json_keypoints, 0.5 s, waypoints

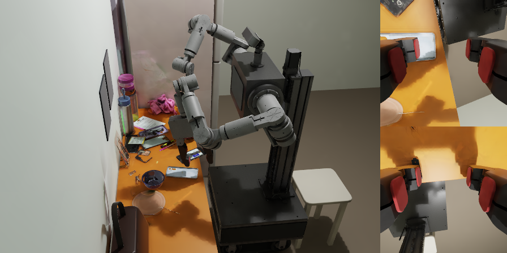R 305 -212 24, -3 -12 -99, -7 -99 12, 106. L 302 154 81, -24 5 -97, -94 25 25, 106. Camera 493 1561 1273, -8 -82 -56, -99 10 0
{"right": {"points": [308.1, -197.8, 143.4, 309.3, -149.5, 16.8, 300.3, -274.3, 31.8]}, "left": {"points": [331.7, 148.0, 197.3, 243.5, 169.9, 96.7, 361.5, 138.5, 65.4]}}

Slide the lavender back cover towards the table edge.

{"right": {"points": [305.3, -197.8, 143.5, 306.4, -149.7, 16.8, 297.4, -274.4, 32.0]}, "left": {"points": [328.3, 149.4, 193.5, 240.3, 171.1, 92.8, 358.1, 140.2, 61.6]}}
